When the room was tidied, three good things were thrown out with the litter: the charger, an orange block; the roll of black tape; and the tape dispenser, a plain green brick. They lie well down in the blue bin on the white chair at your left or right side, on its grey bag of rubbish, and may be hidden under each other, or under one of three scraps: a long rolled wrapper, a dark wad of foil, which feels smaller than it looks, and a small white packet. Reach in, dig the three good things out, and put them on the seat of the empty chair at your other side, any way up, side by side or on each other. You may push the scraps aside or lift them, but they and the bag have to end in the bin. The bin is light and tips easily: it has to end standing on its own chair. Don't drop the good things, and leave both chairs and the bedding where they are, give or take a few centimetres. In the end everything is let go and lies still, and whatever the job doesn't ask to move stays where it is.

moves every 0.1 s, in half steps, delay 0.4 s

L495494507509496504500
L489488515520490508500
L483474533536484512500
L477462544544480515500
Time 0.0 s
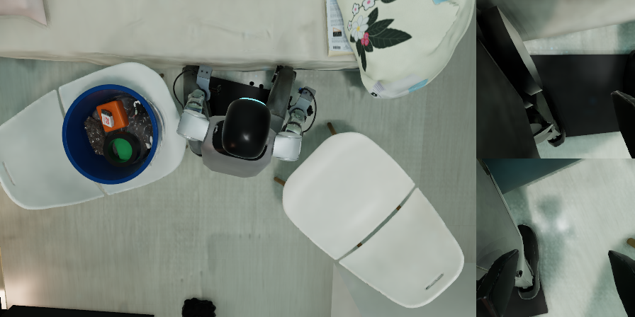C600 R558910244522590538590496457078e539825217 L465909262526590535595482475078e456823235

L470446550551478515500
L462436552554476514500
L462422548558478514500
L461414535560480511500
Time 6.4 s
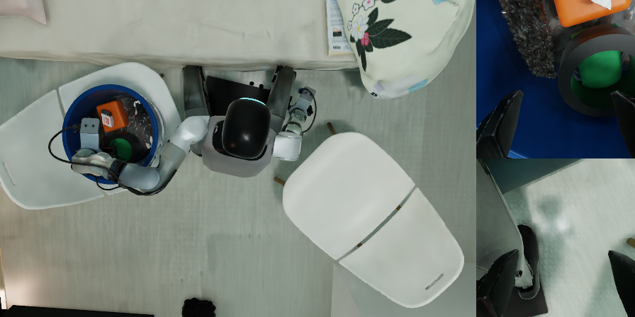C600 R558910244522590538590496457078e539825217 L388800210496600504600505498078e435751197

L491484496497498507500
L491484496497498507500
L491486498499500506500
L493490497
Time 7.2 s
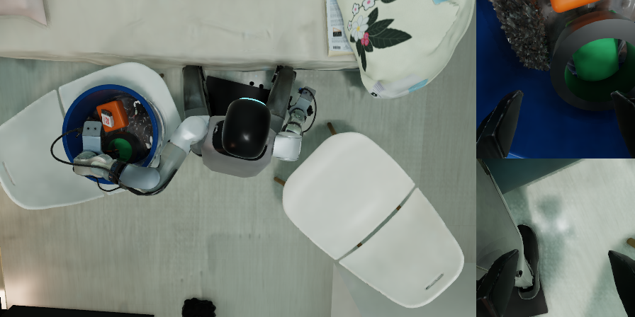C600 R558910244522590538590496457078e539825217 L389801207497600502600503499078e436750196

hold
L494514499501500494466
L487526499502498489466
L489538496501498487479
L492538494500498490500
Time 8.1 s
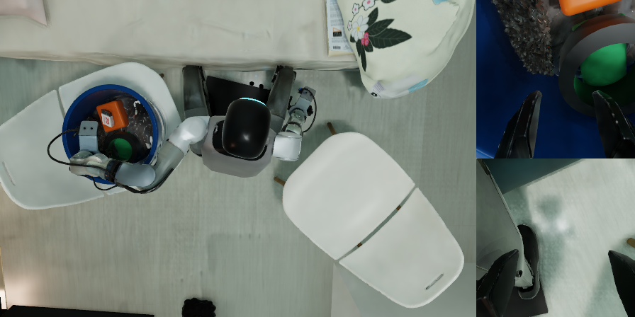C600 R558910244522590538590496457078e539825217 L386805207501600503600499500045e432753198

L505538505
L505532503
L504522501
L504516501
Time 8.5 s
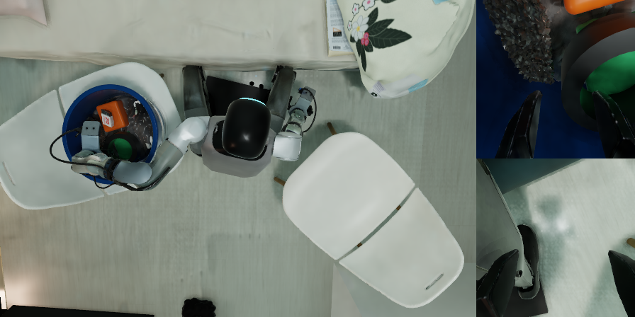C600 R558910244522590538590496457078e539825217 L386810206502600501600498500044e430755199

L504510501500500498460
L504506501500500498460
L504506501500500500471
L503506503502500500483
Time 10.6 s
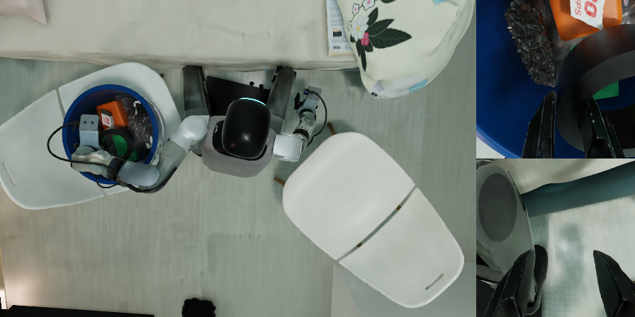C600 R561898252504579562597511480051e542823207 L388796216492599511600509496018e436746199

R456396543533462521500 L548432622526526504490
R449394538532464522500 L558458628525532494490
R446396535530464522500 L565476633526536488490
R444394533530464524500 L574498629524540478490
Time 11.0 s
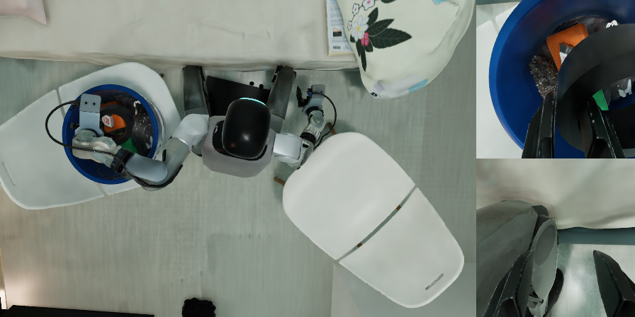C600 R557882260480563575597523507051e545821201 L393779235486596525597518487018e441738204

R441394530528462524500 L579508624521542475490
R437392529527462527500 L585524612520544471490
R434390527527460527500 L589530605520542469490
R432386524525460527500 L599538593517544467490
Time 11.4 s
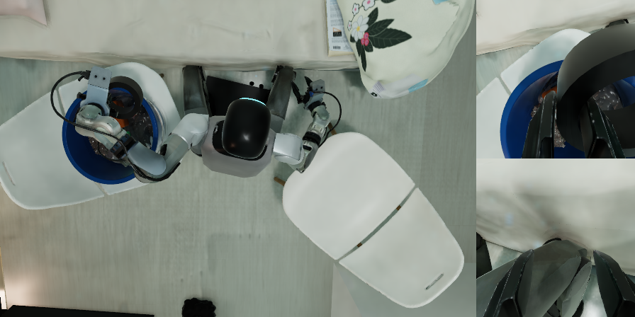C600 R549867265458547578590531530051e547819199 L402774255494592538595517473018e440736209

R431386520525458527500 L607540585517544465490
R427386514523458528500 L616538570516542464490
R428386510523458528500 L620534561514542462490
R429388502521456528500 L627532547514540462490
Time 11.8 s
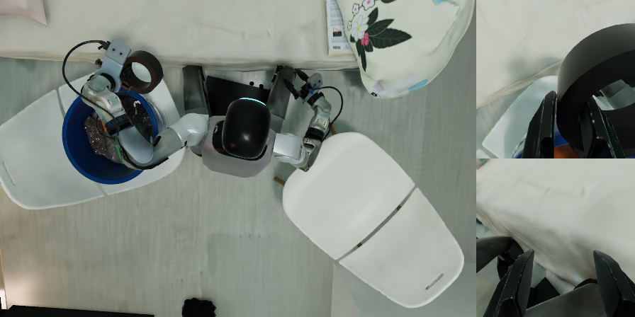C600 R537848271432526569573538558051e551818201 L419781277527586543585500447018e431739218

R430390499518454527500 L628530539514538462490
R435392492516454527500 L633522527514536460490
R438396487516454525500 L638520520513536458490
R447404481514454524500 L637512508513534458490
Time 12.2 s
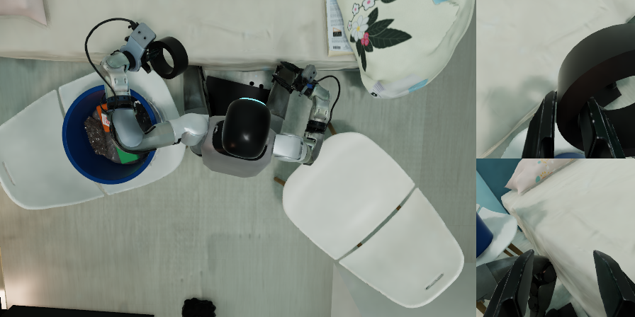C600 R524829273414506551549539578051e554818207 L440791289556574536566486426018e424746229

R454410478514456524500 L636506502513530458490
R466424477511460520500 L620498496514524460490
R476434477510466518500e511484541 L607492492512522464490
R485448481509472514500e515482531 L583486494512516471490
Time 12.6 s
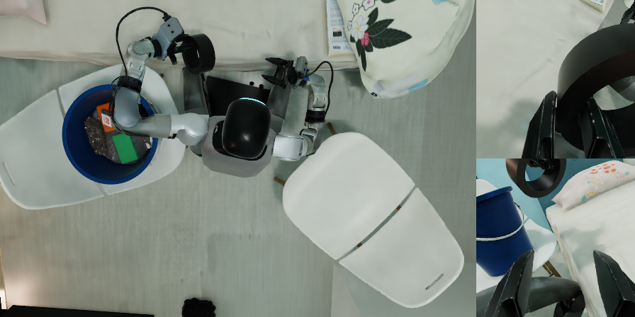C600 R513812273404488525519536591051e555818216 L464799292579557522542475413018e421755240

R490458484507478513500 L564482494511512475490
R496470491506488509500 L534480498511506485490
R501480496505494505500 L517480502508502492490
R502484500505498503500 L507482505507500496490
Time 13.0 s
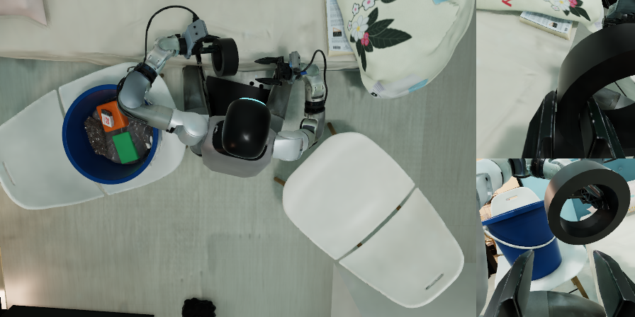C600 R507801269403478502494532595051e556817224 L485803290592538509521470407018e423763250

R502484500505500503500 L507482503507502496490
R502486500 L507482503507502496490
R502486500505500503500 L507480503507502496490
R504488501 L505484503507502496490
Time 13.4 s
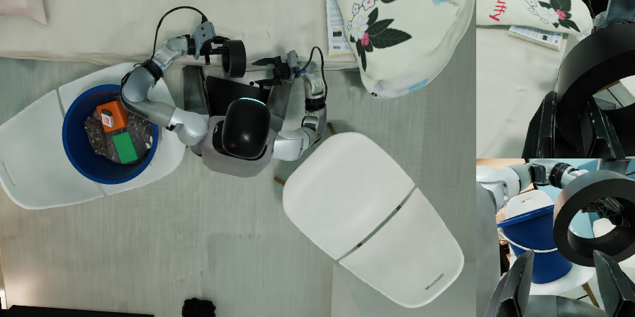C600 R506798268404474494486531594051e557815226 L491803290595531507517470406018e424766253

R502492502 L505488503505502497490
R502496500 L500492502
L500496500
hold
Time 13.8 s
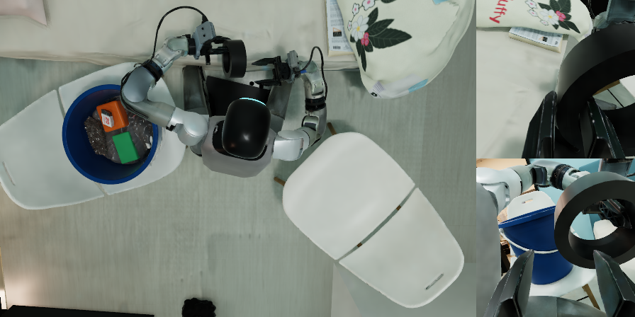C600 R506797268404474494486530594051e557815227 L491802290595530507516471406018e424765253

hold
hold
R483492496
R463486492500504500500
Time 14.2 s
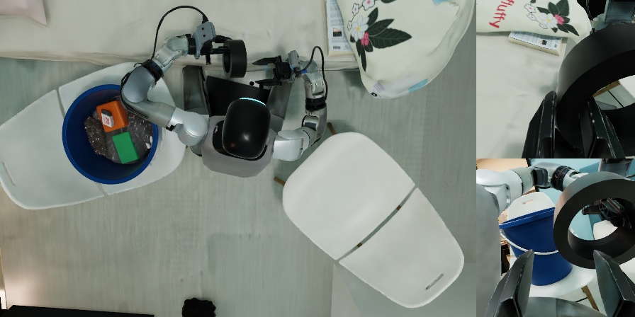C600 R506796268404473494486529595051e557815227 L492801290595529507515473405018e424765253

R453484490
R453488492
R456492496
R458492495
R464494496
R470496496
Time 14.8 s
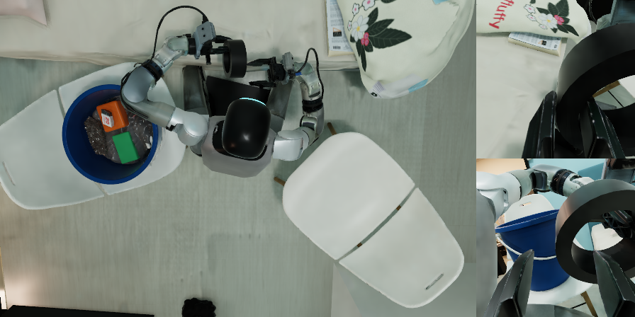C600 R501794267404473495488528595051e555816227 L492801290596529507515473405018e424765253

R479500497
R485500497
R491502498498498500460
R495502497498498500460
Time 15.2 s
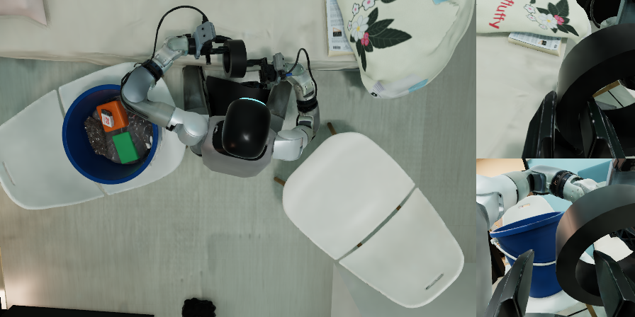C600 R495792267404473496488528595051e553818229 L492801290596529507515473405018e424765253

R496502499498500498464
R498502498500498500482
R498502498500500500483
R498502498500500500483
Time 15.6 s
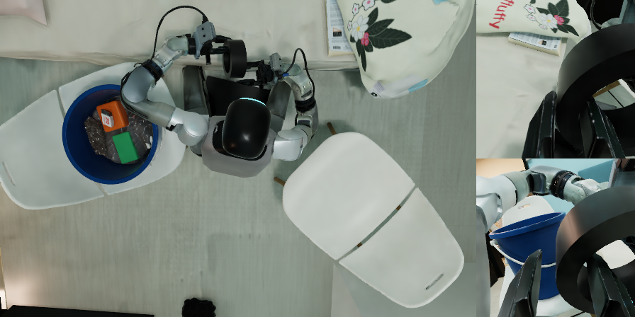C600 R492792266404473496488529595027e552818229 L492801289596529506514473405018e424765253

hold
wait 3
L500500502498498500529
L500500502500498500529
L502500498500502500522
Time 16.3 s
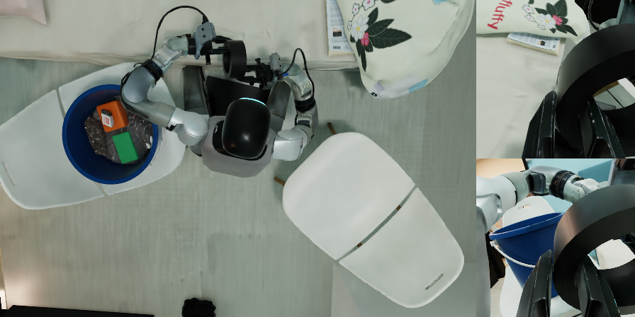C600 R492792266404473496488529595018e552818229 L492800289596529506514473405018e424765253

L501500496
L501500496
hold
hold
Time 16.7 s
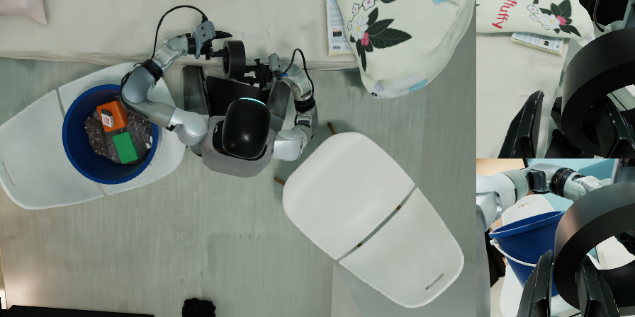C600 R492792266404474495488529595018e552818229 L492801290595529508516473405043e424765253

R525506503 L475492497500500500500
R548516504500498498490 L448486497
R552532503500504492490 L418492492497492507500
R543544499499508488490 L405502489497486513500
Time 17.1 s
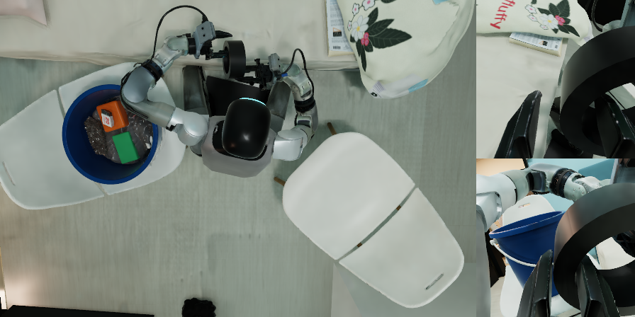C600 R492792266404474495488529595017e552818229 L492800290595529507515473405045e424765253

R537566490501514477490 L387506480495478522500
R538582487501518469490 L377506472494476526500
R544600478503522458490 L371502463492470528500
R547610471504524452490 L372498459492466528500
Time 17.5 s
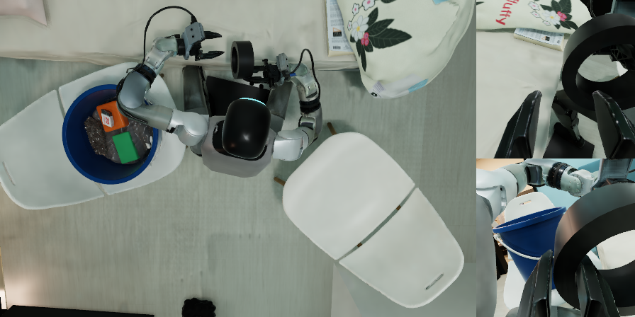C600 R499796266403475496488530595017e555817226 L481799289594532510518474405045e422761248

R553614461505524448490 L372492451490462529533e513464413
R556614457506522445490 L373488445488458529533e518472414
R563608451508522443490 L374484434486454528519
R568604446505522441490e507454421 L375482428484450528500
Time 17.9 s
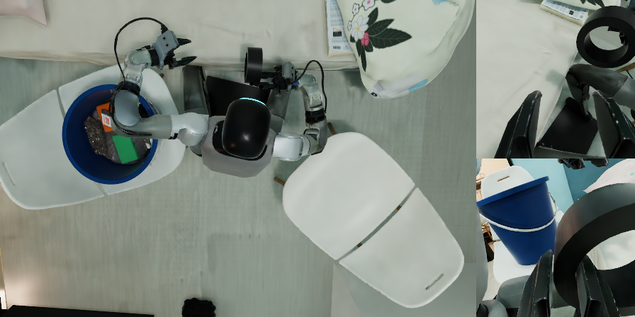C600 R505809263401490506502533594017e559816216 L462798286587545522535477409045e421752237

R574594438505520441490e503448421 L386470423486450528500
R577588433505520441490 L392464420485448526500
R581576424505518441490 L403464413485446524500
R586568417503518440490 L410466410485444524500
